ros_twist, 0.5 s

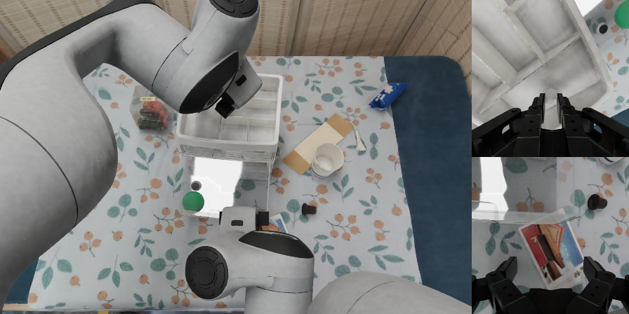R 340 -67 69, 24 -29 -92, -10 -96 28, 83. L 615 59 231, 14 23 -96, -75 65 5, 16. Camera 223 -18 858, 39 1 -92, -1 -100 -1

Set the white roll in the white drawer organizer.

right_twist: {linear: {x: 0.027, y: 0.075, z: 0.028}, angular: {x: 0.12, y: -0.54, z: 0.15}}
right_gripper: {position: 0.083}
left_twist: {linear: {x: 0.000, y: -0.001, z: -0.012}, angular: {x: 0.00, y: 0.00, z: 0.00}}
left_gripper: {position: 0.000}
